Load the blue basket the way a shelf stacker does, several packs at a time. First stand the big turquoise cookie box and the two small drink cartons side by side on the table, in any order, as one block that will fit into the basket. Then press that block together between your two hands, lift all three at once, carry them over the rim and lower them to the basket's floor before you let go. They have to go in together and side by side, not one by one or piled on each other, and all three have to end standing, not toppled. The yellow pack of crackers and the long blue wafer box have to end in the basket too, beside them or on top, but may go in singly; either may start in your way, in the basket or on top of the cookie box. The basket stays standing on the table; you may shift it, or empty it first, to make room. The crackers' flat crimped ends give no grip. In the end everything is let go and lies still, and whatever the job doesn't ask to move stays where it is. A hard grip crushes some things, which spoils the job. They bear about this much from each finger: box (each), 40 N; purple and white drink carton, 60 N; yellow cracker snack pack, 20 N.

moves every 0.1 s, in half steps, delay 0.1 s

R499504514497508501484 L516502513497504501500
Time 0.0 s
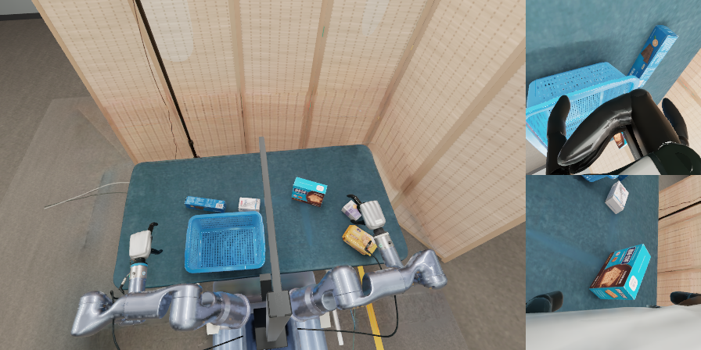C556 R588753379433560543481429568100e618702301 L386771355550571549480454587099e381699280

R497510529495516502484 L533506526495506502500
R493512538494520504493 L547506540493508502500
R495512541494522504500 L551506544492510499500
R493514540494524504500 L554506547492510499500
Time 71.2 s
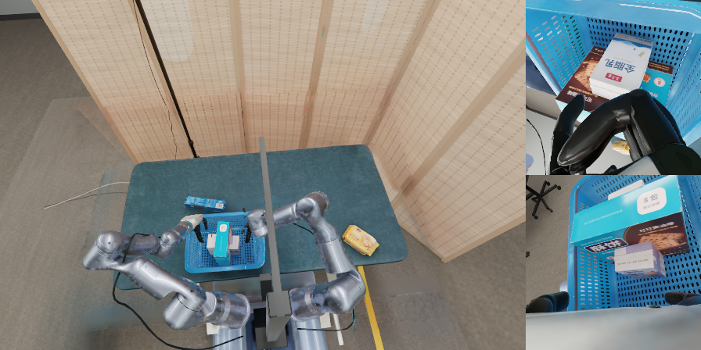C556 R483775362442572461504550587091e536669341 L431782364556577469501536593070e396671312

R568500514500504496500e552498514 L501480524504504506500
R568504514500504496500 L500488528506504507500
R568506514500504496500 L502492533508504507500
R568506514500504496500 L502496533507506509500
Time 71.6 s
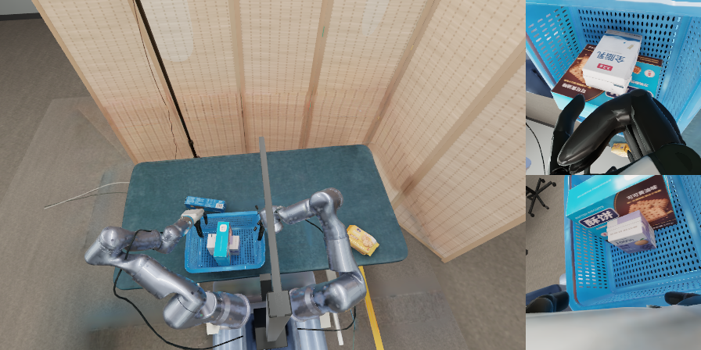C556 R497776364444574462507550586091e545667342 L432779369552581471502532595070e398668314

R568506514500506496500 L502498533505506509500
R568506514500506496500 L501500535505504509500
R568506514500504496500 L501502535505504509500
R568506514500504496500 L504502534507506509500
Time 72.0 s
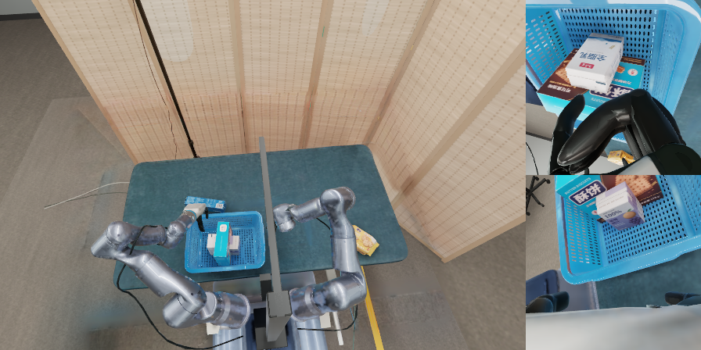C556 R510777366445575463512550586091e553666342 L432779376546585473504529596070e401669318

R568506514500504496500 L502504533507506509500
R568508512500504496500e549504500 L502504533508506507500
R568508512500504496500e550506498 L501504535508504507500
R568508512498506495500 L501504535507504509500
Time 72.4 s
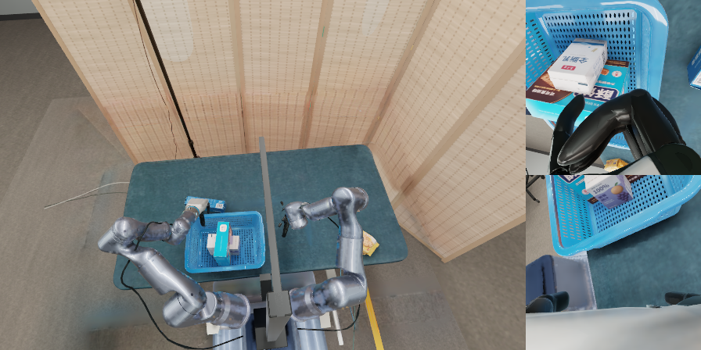C556 R524779368447577464515550585091e562666342 L432779382540588476506524597070e403672322

R568506512500506496500 L503504536507506509500
R568506512500506496500 L502506533507504509500
R569508510500504494500 L502506533508504507500
R567508511500504494500 L504506534508506507500
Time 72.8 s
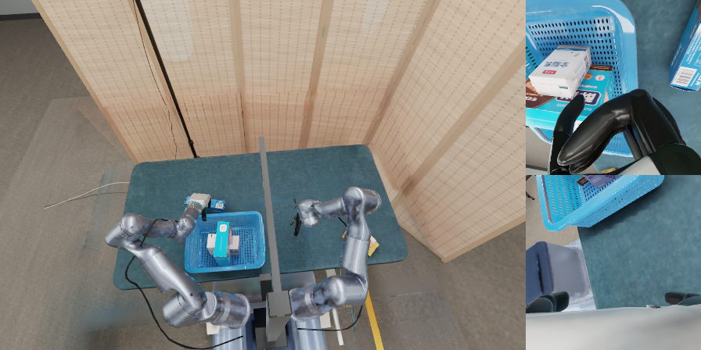C556 R537780370449579465520550584091e569666340 L433780389534592479508520598070e405675326

R568510508500504494500 L501506535507506509500
R568510508502506494500 L501506535507504509500
R569512504505508493500 L501506535508504507500
R568514503505508493500 L502508533510504508500
